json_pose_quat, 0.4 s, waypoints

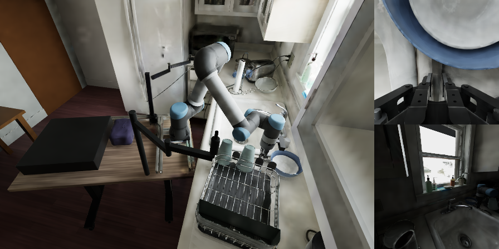R 470 -305 22, 0 1 -100, -32 -95 -1, 14. Camera -25 -951 877, 6 75 -66, 100 -8 0
{"arm": {"position": [0.470, -0.305, 0.022], "rotation": [0.003, -0.987, 0.161, 0.000], "gripper": 0.014}}

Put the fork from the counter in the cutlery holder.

{"arm": {"position": [0.445, -0.257, 0.114], "rotation": [-0.024, -0.977, 0.214, 0.003], "gripper": 0.000}}
